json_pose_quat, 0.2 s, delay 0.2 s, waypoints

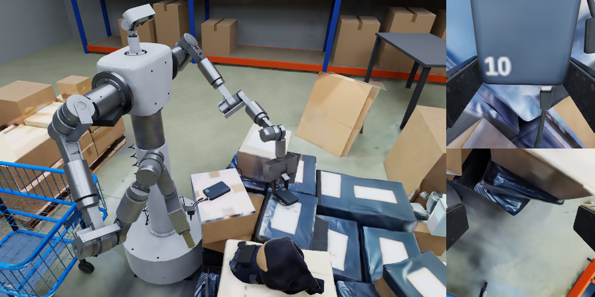R 404 -427 359, 26 3 -97, 60 -78 14, 94. L 643 88 191, 12 -11 -99, -65 -76 0, 67. Camera 744 -1008 1167, -28 78 -56, 94 34 0
{"right": {"position": [0.404, -0.427, 0.359], "rotation": [0.031, 0.936, 0.327, 0.128], "gripper": 0.094}, "left": {"position": [0.643, 0.088, 0.191], "rotation": [0.029, 0.936, -0.343, 0.077], "gripper": 0.067}}

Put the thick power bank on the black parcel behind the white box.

{"left": {"position": [0.643, 0.084, 0.175], "rotation": [0.029, 0.934, -0.347, 0.077], "gripper": 0.050}}
